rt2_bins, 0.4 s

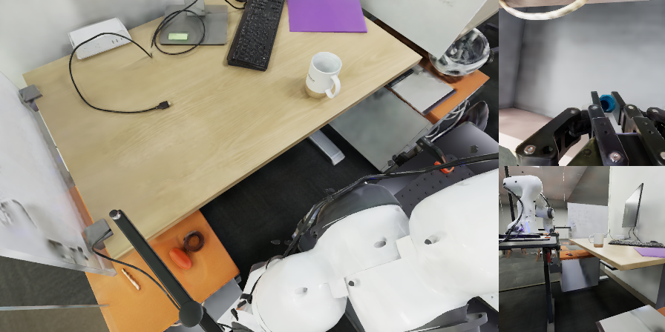R 135 521 -305, 31 41 -86, 17 -91 -37, 19. Camera 163 445 676, 37 -26 -89, -56 -83 1

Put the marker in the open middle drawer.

0 127 127 128 127 128 128 254
